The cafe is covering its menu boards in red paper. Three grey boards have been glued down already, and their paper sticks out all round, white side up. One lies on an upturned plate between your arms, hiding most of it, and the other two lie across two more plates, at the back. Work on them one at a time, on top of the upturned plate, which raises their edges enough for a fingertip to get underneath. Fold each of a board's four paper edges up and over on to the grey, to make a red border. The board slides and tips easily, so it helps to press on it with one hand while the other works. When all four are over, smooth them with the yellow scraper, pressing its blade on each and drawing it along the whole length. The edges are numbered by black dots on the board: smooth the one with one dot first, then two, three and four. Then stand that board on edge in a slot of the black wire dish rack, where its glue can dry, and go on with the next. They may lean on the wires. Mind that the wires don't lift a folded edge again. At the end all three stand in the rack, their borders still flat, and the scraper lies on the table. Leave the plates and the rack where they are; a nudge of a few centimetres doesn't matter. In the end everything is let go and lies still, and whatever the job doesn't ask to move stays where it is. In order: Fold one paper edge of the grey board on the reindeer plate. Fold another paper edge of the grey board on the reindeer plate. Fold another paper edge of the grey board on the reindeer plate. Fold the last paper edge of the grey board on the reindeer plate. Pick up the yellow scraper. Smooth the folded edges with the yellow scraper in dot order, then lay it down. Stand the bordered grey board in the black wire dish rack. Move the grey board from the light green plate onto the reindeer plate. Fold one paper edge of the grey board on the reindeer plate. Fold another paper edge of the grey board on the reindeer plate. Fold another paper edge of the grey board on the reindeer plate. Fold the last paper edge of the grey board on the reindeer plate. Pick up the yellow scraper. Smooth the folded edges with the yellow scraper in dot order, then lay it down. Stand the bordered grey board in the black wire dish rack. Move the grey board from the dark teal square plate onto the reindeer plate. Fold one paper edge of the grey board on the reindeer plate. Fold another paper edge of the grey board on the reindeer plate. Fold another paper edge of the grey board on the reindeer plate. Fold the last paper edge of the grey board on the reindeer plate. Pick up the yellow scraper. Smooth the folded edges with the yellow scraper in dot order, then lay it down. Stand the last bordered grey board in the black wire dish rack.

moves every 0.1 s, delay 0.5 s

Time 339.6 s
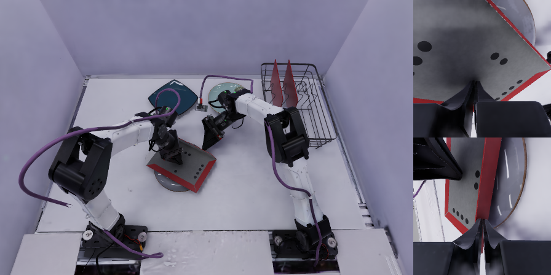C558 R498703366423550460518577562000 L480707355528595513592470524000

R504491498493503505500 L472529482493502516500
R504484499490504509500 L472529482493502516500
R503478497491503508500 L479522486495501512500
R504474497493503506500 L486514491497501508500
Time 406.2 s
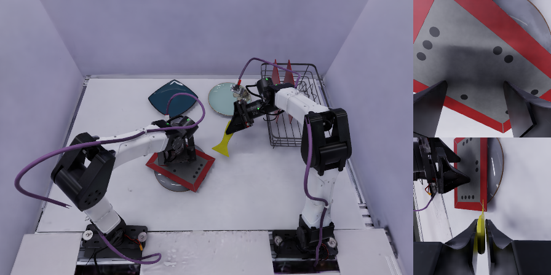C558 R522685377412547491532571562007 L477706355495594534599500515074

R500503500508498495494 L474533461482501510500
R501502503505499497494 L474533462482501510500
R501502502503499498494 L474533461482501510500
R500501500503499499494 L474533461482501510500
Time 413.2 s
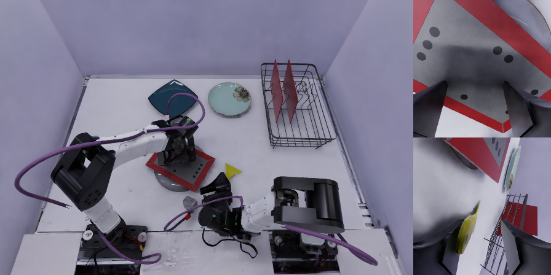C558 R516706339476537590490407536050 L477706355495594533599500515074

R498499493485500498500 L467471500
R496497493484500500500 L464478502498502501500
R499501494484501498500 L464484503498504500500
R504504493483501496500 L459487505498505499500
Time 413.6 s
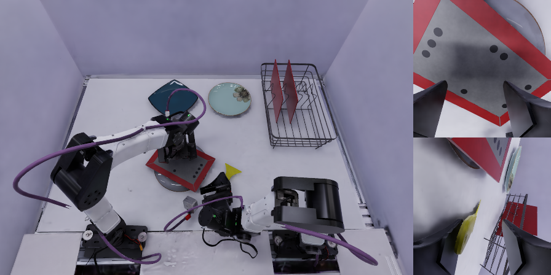C558 R517706338476538589489407536050 L478701356495594534599500516074

R503502495486501497500 L469488502498505498500
R501500494486501498500 L469490500498506498500
R501499494485501499500 L469492499497507498500
R500498494483501499500 L463492502497507498500
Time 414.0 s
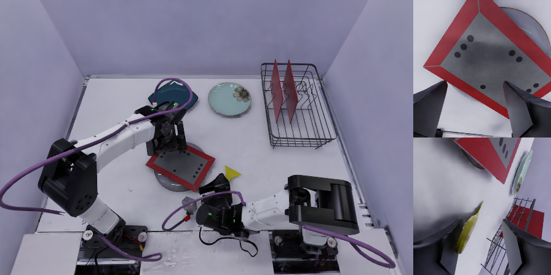C558 R516706336477551583485414549050 L466693360491594534598502520074

R499496495486501500500 L469492500498506498500
R500497494486501499500 L471491501499507498500
R500498493485501498500 L473489503500508497500
R500498493483501498500 L467488506500507497500
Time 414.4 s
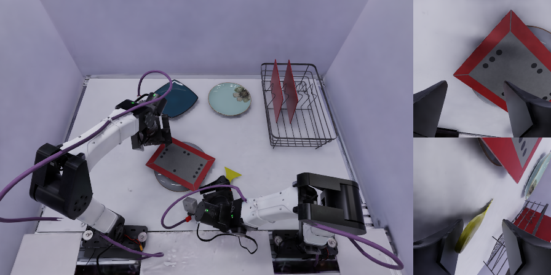C558 R517708334480563575480422559050 L455690363491594534598502520074

R499497495486501499500 L472488506501506497500
R500497493486501499500 L473486508501507497500
R501497492485501499500 L474488508500508496500
R500496492483501499500 L468488510500507496500
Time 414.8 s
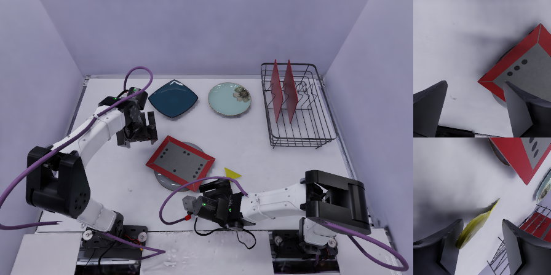C558 R518708332483573567478431569050 L443690365490594532598503520074

R499495494486501500500 L473492508500506497500
R496481494491501501500 L489498502498507497500
R494467495495500501500 L504500499498508496500
R493467497498500502500 L509500498499507496500
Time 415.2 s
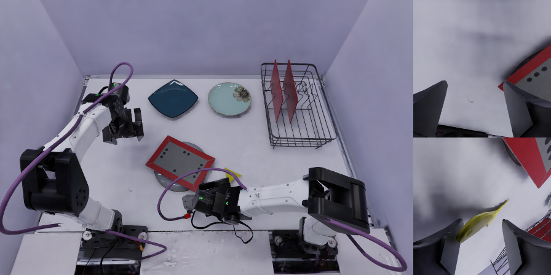C558 R519708331486581557475442578050 L431687368490594533598503520074

R486468496506497506500 L509499499500506496500
R483476494512495507500 L509499499500505496500
R476481493518493507500 L508499499500504496500
R470482495522493510500 L507499499500503497500
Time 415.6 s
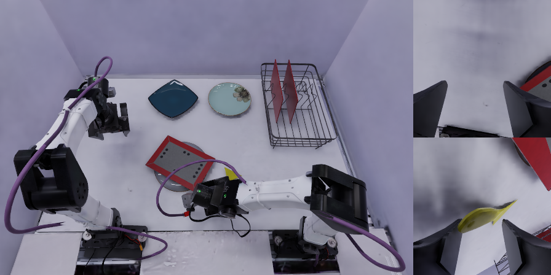C558 R519706329489587548475451583050 L421685370489594533598504521074

R467483499525494511500 L505499499500502498500
R465482502526494513500 L503499500
R463482503527494513500 L502499500
R463484502527494512500
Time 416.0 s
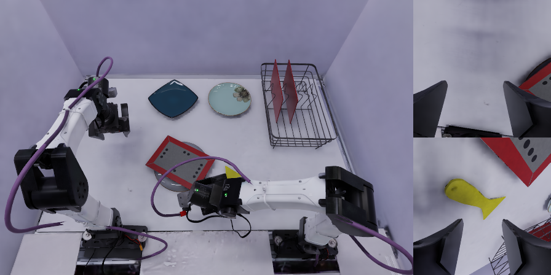C558 R513698327481583553473444578050 L422685370491594533598503518074

R462483501528494512500
R462481501528494513500
R464480501527494514500
R465479500526494514500
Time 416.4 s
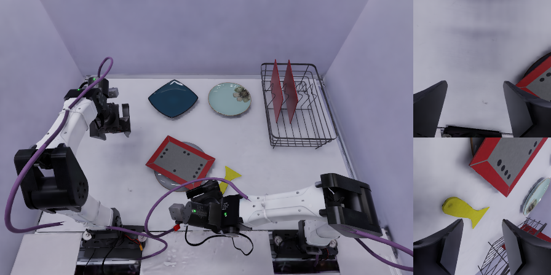C558 R504695325468568566474427563050 L423685370494594533599501517074

R471486500521496513500
R476493499517497512500
R484504500511499510500
R491511501508500508500
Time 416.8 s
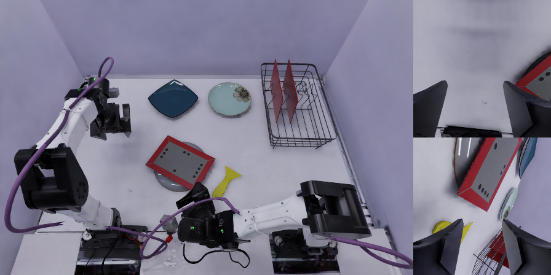C558 R494694323456548576476412542050 L424685370494594533599501516074

R495513501505501506500
R497506500503501506500
R497504500502501505500
R498504500502501505500
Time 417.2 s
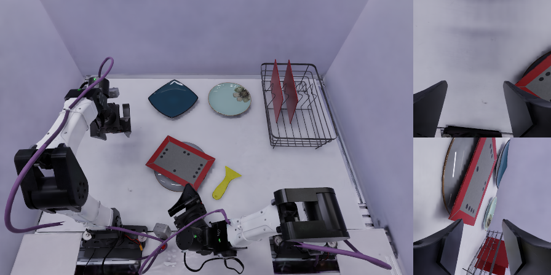C558 R488694323449534579480406527050 L424685370494594533599501516074

R499508499502501504500
R501510500502501502500
R501508499502501502500
R500506499501501503500
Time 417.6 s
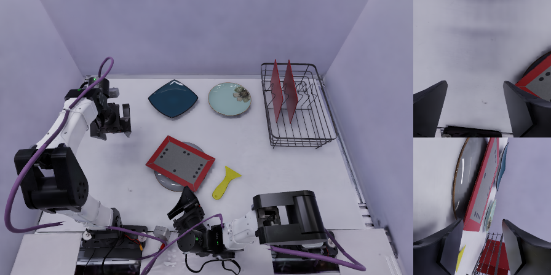C558 R486699323448529580482404523050 L424685370494594533599501516074

R500507499501501503500
R500506499501501503500
R500504499501501503500
R500501499501501503500
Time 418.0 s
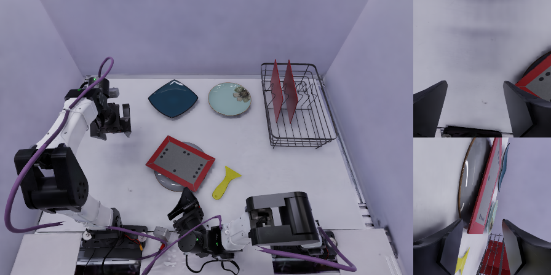C558 R486703323448528580483404523050 L424685370494594533599501516074

R500499499501501503500
hold
hold
hold
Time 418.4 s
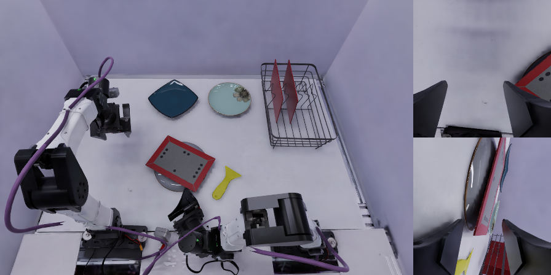C558 R486705323448528580483404523050 L424685370494594533599501516074

hold
hold
hold
hold
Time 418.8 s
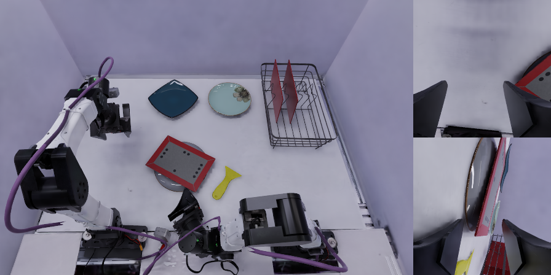C558 R485705323448528581484404523050 L424685370494594533599501516074

hold
hold
R503500507500502499500
R506500514500504500500
